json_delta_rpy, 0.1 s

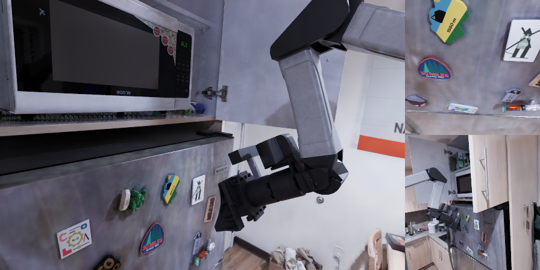R 424 1 -216, 85 7 -53, 6 -100 -3, 74. Camera 179 420 69, 62 -77 -17, -77 -63 6

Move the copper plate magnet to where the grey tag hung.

{"arm": {"position": {"x": -0.1, "y": 1.3, "z": -0.2}, "rotation": {"roll": 0.0, "pitch": 0.2, "yaw": 0.2}}}
